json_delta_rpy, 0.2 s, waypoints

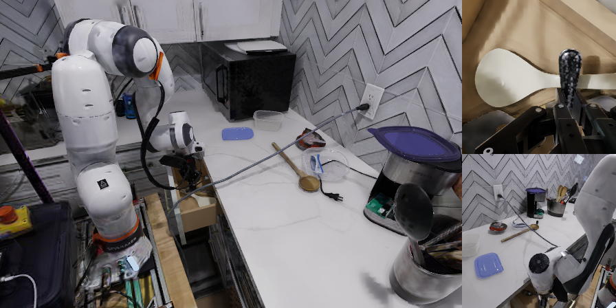R 288 204 -134, -2 -28 -96, -46 85 -24, 13. Camera 112 -558 582, 36 74 -57, 90 -44 -1

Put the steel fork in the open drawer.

{"arm": {"position": {"x": -0.3, "y": 7.7, "z": -9.6}, "rotation": {"roll": 5.3, "pitch": -1.1, "yaw": -3.6}, "grip": 0.00}}
